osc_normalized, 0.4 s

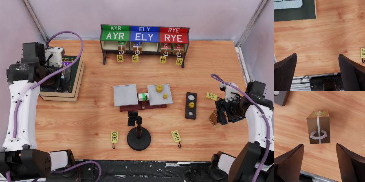R 216 -358 98, 40 19 -90, 36 -93 -4, 60. L 268 329 247, 51 -5 -86, -12 -99 -1, 74. Camera -164 16 965, 50 1 -86, 2 -100 0

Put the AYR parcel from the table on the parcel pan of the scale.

[0.000, -0.005, 0.000, 0.001, 0.000, -0.010, -0.32, 0.000, 0.000, 0.000, 0.000, 0.000, 0.000, -0.61]
